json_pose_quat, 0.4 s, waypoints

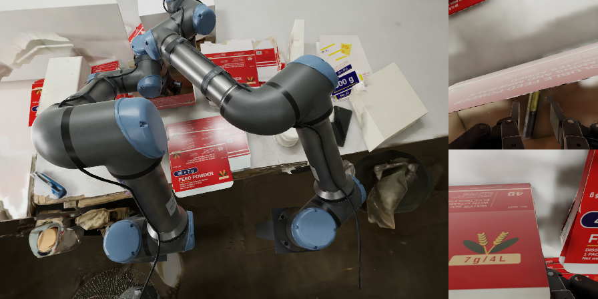R 602 79 130, -34 -2 -94, 8 -100 0, 3. L 590 179 29, -1 -10 -99, 19 98 -10, 34. Camera 6 -18 979, 32 -2 -95, -6 -100 0
{"right": {"position": [0.602, 0.079, 0.130], "rotation": [0.005, 0.984, 0.040, -0.174], "gripper": 0.003}, "left": {"position": [0.590, 0.179, 0.029], "rotation": [0.002, -0.095, -0.994, 0.052], "gripper": 0.034}}

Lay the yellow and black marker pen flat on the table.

{"right": {"gripper": 0.000}, "left": {"position": [0.589, 0.178, 0.022], "rotation": [0.003, -0.095, -0.994, 0.052]}}
